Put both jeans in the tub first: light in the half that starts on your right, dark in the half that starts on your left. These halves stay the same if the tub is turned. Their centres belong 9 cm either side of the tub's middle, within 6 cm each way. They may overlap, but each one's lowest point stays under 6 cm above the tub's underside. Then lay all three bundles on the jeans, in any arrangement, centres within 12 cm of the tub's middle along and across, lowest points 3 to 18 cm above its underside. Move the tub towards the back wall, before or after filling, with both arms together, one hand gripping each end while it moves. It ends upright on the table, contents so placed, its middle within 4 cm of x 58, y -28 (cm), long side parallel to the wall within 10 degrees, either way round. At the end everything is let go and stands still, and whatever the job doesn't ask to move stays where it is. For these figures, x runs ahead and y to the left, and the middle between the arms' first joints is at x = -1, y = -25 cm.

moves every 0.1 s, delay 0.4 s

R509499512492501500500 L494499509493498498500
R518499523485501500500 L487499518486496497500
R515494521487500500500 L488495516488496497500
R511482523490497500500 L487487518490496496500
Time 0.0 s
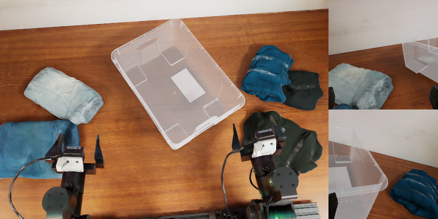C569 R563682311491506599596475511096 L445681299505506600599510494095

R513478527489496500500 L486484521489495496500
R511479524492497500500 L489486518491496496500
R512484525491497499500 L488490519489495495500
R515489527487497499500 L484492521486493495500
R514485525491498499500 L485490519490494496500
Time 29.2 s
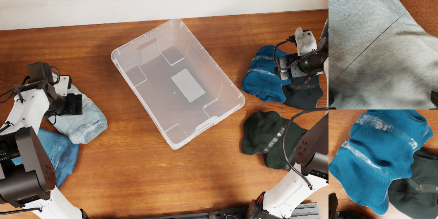C569 R602695355496593536599498516096 L422719332505597523600493507082

L498430517512500504490
L499430516512500504490
L499430515512500504490
L500430514512500504490
L500430513512500504490
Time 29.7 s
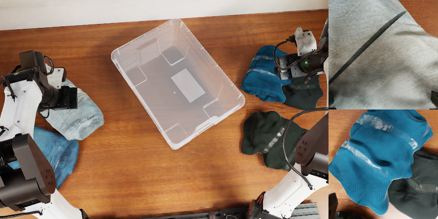C569 R602695355496593536599498516096 L421707333504598521600494507082

L501431512512500504490
L501432511512500504490
L501445510511500504490
L502459509510500503490
L503469506508500503490
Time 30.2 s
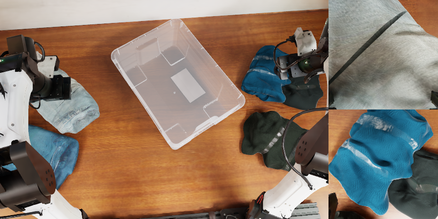C569 R602695355496593536599498516096 L421692335504598522600494507082

L503472504507500503490
L503472505508500503490
L502472505508500503490
L502474504507500502490
L500477502506499502490
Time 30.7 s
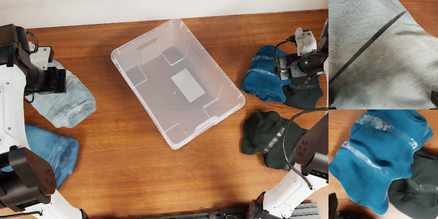C569 R602695355496593536599498516096 L420684336503597525600495506082

L500484501505499501490
L500492500
hold
L500503501
L500503501
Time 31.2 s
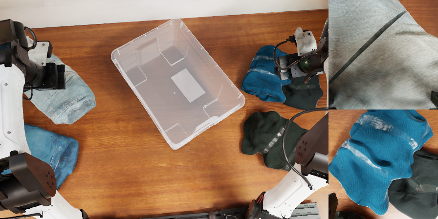C569 R602695355496593536599498516096 L421678337502595530600496506082

L500503500
L500503500
L500503501
L500503500
L500503500
L500503500
L500503500
L515502501501508501490
L530501502502516501490
L543500500503523501490
L548495498504527501490
L547492498506527501490
L547492499506527501490
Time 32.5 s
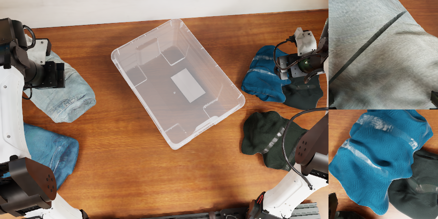C569 R602695355496593536599498516096 L421676338501595532600497506082

L547494498505528501490
L547496498505528501490
L547496498505528501490
L546495498505528501490
L547494498505528501490
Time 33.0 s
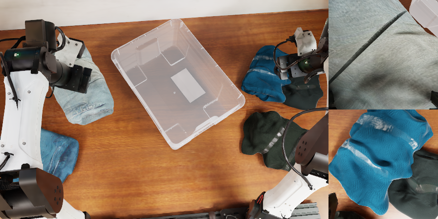C569 R602695355496593536599498516096 L442676339511593535596500472082

L547494499506528501490
L547494500506528501490
L547494501506528500490
L547494502506528500490
L548493505507528500490
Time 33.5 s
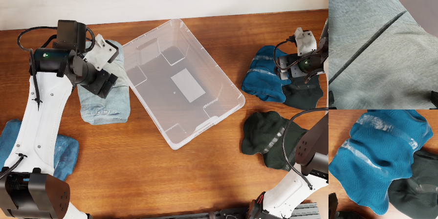C569 R602695355496593536599498516096 L460676339521592535581504442082

L549496507506529500490
L550500507505529500490
L549503507504529500490
L550502505504529500490
L550501504503529500490
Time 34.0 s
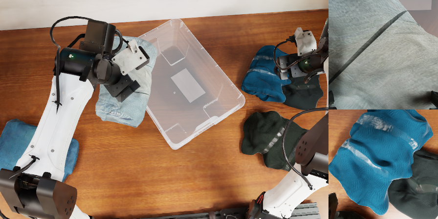C569 R602695355496593536599498516096 L478673338530589533557511419082

L550501502503529501490
L550502502504529500490
L550502502504529500490
L545507500503529500490
L542511499503529500490
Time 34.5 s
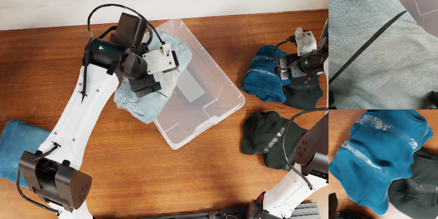C569 R602695355496593536599498516096 L497672340539588527526517405082

L533522497499522501490
L527531495495514502490
L519538493492508502490
L513541491491505503490
L509544491491503503490
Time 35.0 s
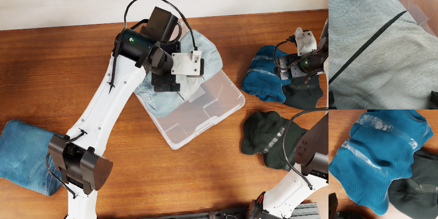C569 R602695355496593536599498516096 L514673340544588518493523403082

L508549490490503504490
L507553489489502505490
L506554489488501505490
L506553489488501505490
L505552489488500505490
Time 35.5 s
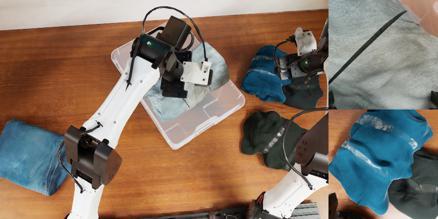C569 R602695355496593536599498516096 L520683338542590511485518403082

L505550488489500504490
L504546488490500504490
L503541488490500503490
L502531490492500502490
L502528490492500502490
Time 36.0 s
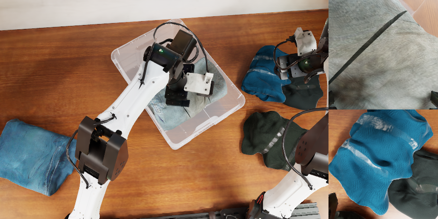C569 R602695355496593536599498516096 L521699336536593502483509402082

L502527490492500502490
L503528490492501502490
L502528490492501502490
L502526491493501502490
L502524491493500502490
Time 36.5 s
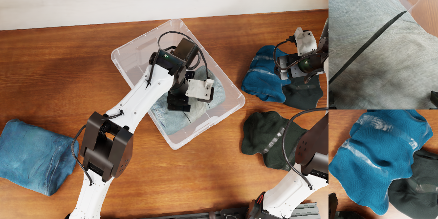C569 R602695355496593536599498516096 L522707335534594498483504401082

L502524491493500502490
L502523491494500502490
L502520491494500501490
L501517491494500501490
L500517491494501501490
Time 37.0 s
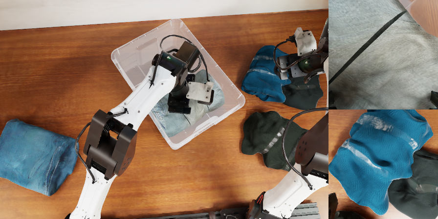C569 R602695355496593536599498516096 L522711334532595495483501401082

L500517491494501501490
L500517491494501501490
L500515491494501501490
L501510492495501500490
L501504494497501499490
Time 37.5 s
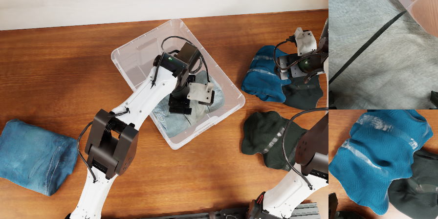C569 R602695355496593536599498516096 L523713334531595495483501401082

L501500496
L501498498
L501497500
L500497500
L500497501
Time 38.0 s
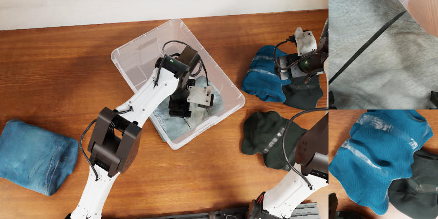C569 R602695355496593536599498516096 L523717332530595491483496402082

L500497501
L500497501
L500498501
L500497501
L500498501
L500498501
L500498501501500500514
L500498501501500500512
L500498501501500500510
L499498501
L499499502
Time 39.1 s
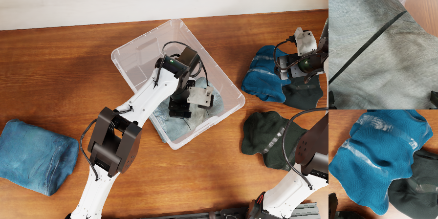C569 R602695355496593536599498516096 L523717332530595489483495402082

L499500502
L491478503
L484455504
L483435508505499499500
L484426512510499495500
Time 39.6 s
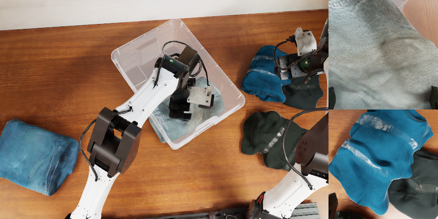C569 R602695355496593536599498516096 L523716331532594489482495402093

L476433510510496495500
L470443505508493496500
L463466498503486498500
L457485492498480500500
L453501489494475502500
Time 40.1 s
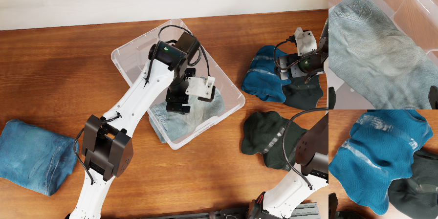C569 R602695355496593536599498516096 L520695331534594493481500402093

L451509489492472503500
L462511493493477503500
L462510492494477503500
L459510491494476503500
L463510492495479503500
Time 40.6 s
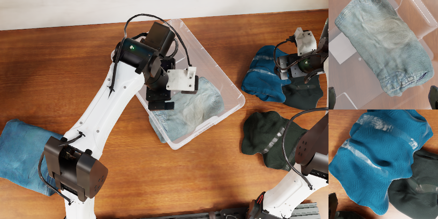C569 R602695355496593536599498516096 L506680328538592504498505400093

L461508493495477502500
L459509491495476502500
L463510492494478503500
L461509492495477503500
L459510490494476503500
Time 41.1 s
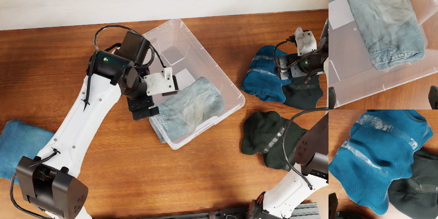C569 R602695355496593536599498516096 L493680324535593510523501403093

L463511492494479503500
L462509492495478502500
L458511488494476502500
L463511490494479502500
L462509490494478503500
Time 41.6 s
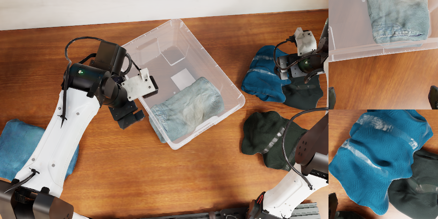C569 R602695355496593536599498516096 L480679319532594515546499411093

L459511488493477503500
L463512489493479503500
L461511486493478502500
L459512484492477502500
L464512485492480502500
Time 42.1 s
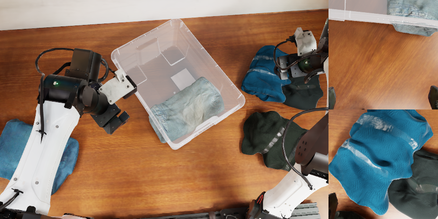C569 R602695355496593536599498516096 L467679316528594520565497424093

L463512485492479502500
L459513483492477502500
L464513485492480502500
L463513484492479502500
L460514482492477501500
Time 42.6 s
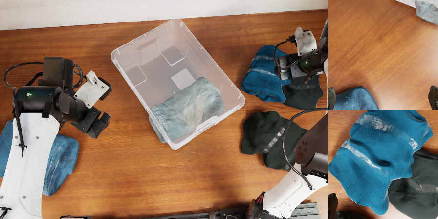C569 R602695355496593536599498516096 L454679312522595524582496442093

L465514483492480501500
L464514482492479501500
L461515481492478501500
L466515482492480501500
L465515482492480500500
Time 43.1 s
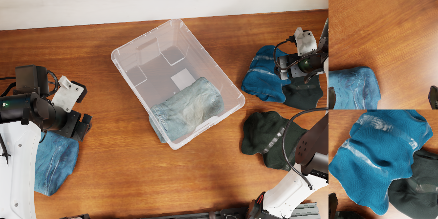C569 R602695355496593536599498516096 L440679308515596525593495464093

L462516480491477500500
L467516482492480500500
L467517481491480500500
L463519479491478499500
L467518482491480499500
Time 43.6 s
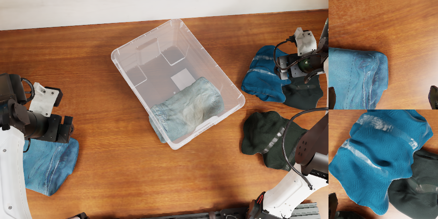C569 R602695355496593536599498516096 L428680304509596526599495484093

L467520482491480499500
L468521483491480498500
L466522483491480498500
L475520488492485498500
L479518490492487498500
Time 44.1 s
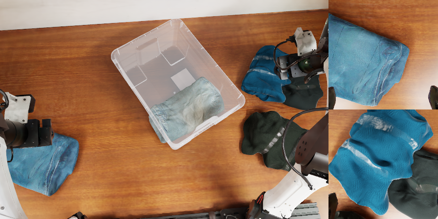C569 R602695355496593536599498516096 L414681299502597525599495511093

L479516491493488499500
L478516491494488499500
L479514492494489499500
L481513492494490499500
L482513493494490499500
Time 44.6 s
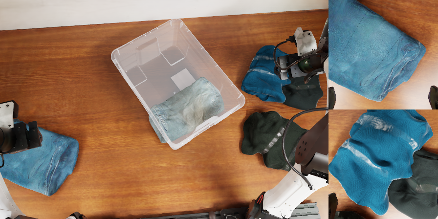C569 R602695355496593536599498516096 L406684295499598521596495527093

L482511493495490499500
L482511494495490499500
L483510495495491500500
L486510496495493500500
L487509497496494500500
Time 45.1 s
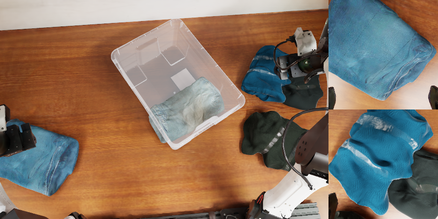C569 R602695355496593536599498516096 L401686293498598519593495536093

L488509497496495500500
L489509497496495499500
L489509497496495499500
L489509497496495499500
L492508497497496499500
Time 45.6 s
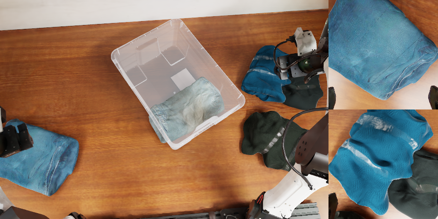C569 R602695355496593536599498516096 L400686292497598518592496539093

L495504499498498500500
L498501500
hold
hold
hold
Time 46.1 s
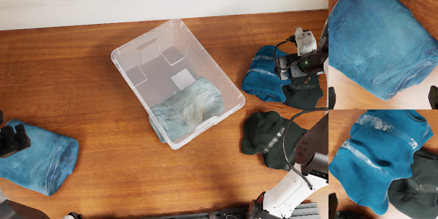C569 R602695355496593536599498516096 L397688291497599515590496543093

L500516500
L500531501500499500500
L505541496498498498500
L509546492496498496500
L508547493497498497500
L508546493496498497500
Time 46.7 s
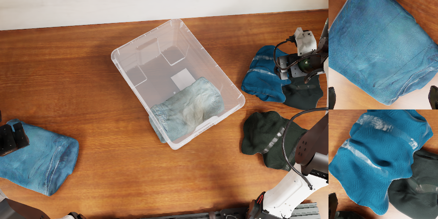C569 R602695355496593536599498516096 L395690293494598517590498544093

L509545494496499496500
L508540495496500497500
L508536495497500497500
L508526494497500497500
L509522494497501497500
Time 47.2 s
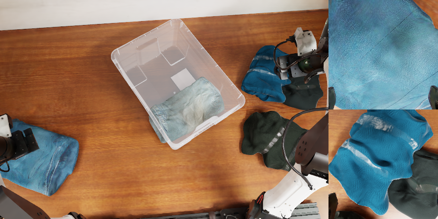C569 R602695355496593536599498516096 L394706294493598518589498546093

L508521495497501497500
L509521494497501497500
L510518492496501497500
L510517491496501497500
L511520491496501497500
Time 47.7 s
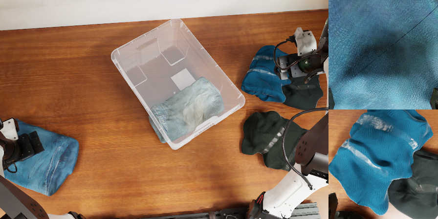C569 R602695355496593536599498516096 L394716295493598518588497547093

L511522491496501497500
L511525491495501496500
L511527491495501496500
L512526490494501496500
L513525489494501495500
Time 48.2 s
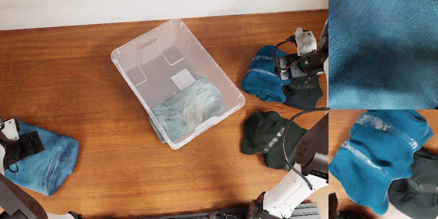C569 R602695355496593536599498516096 L393718296493598519588497548093

L514523488494501495500
L514523488494501495500
L514523488494501495500
L514523488494501495460
L514523488494501495460
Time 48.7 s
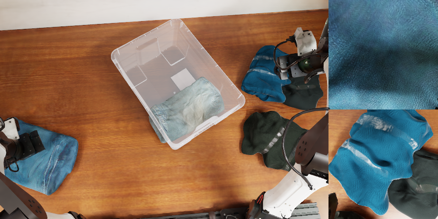C569 R602695355496593536599498516096 L392719297492598520588498548093

L515523484492501495460
L519523484492502493460
L519523484492502493460
L519523485493502493460
L519523485493502493490
L519523485493502493490
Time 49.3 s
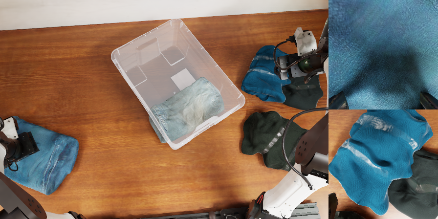C569 R602695355496593536599498516096 L391719297490597521588499548063

L519523485492502493490
L519523485492502493490
L519523485492502493490
L519523485493502493490
L519523485493502493490
L519523485493502493490
L519523485492502493490
L519523485492502493490
L519523485493502493490
L519523485493502493490
L519523485493502493490
L500500500500500500490
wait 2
L502501501
L502492501
L502484500
L501477500
L500471502
L498466503503501502490
L496461506504501504490
L495465508506501505490
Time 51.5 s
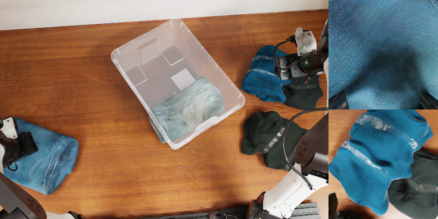C569 R602695355496593536599498516096 L391717297491598519587498549063

L494469509507501506490
L495475507506501505490
L497478506505501504490
L497478506505501504490
L497478506506501505490
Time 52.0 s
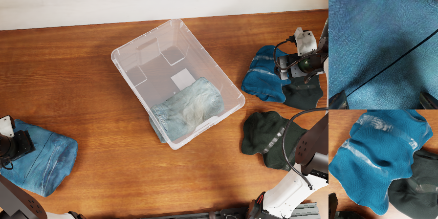C569 R602695355496593536599498516096 L392713295494599515587498549063

L497481506505501504490
L498487505504501503490
L499495503
hold
hold
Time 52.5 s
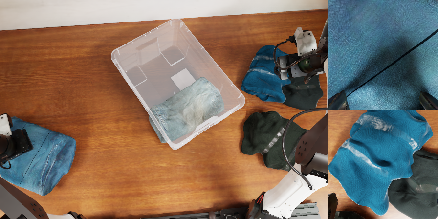C569 R602695355496593536599498516096 L391709296491598518587499549063

hold
hold
hold
hold
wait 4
L501493499
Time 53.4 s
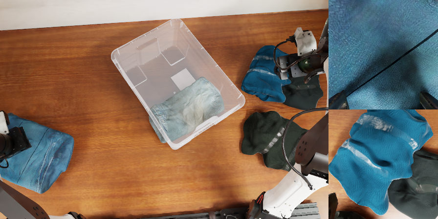C569 R602695355496593536599498516096 L391706297490597521587499549063

L501486499
L500475500
L497467503
L494462506502500502490
L495462505
L496464504
L497465503
L498465503
L498464504
